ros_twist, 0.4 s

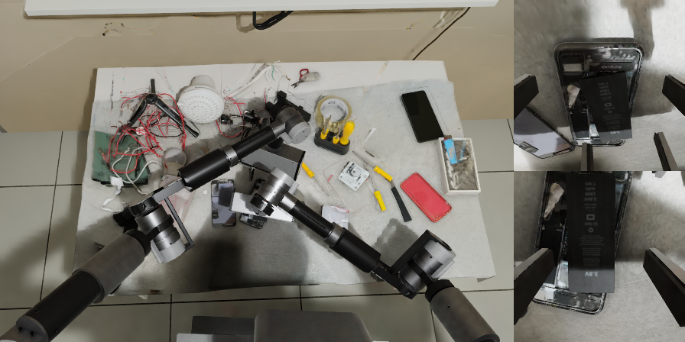R 444 39 41, 30 -3 -95, -14 -99 -1, 58. L 516 36 38, -21 6 -98, -34 -94 1, 82. Camera 58 59 1228, 38 0 -92, 5 -100 2

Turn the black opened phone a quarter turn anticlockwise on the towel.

right_twist: {linear: {x: 0.005, y: 0.003, z: -0.006}, angular: {x: 0.00, y: 0.00, z: 0.00}}
right_gripper: {position: 0.057}
left_twist: {linear: {x: -0.001, y: 0.007, z: -0.009}, angular: {x: 0.00, y: 0.00, z: 0.00}}
left_gripper: {position: 0.081}
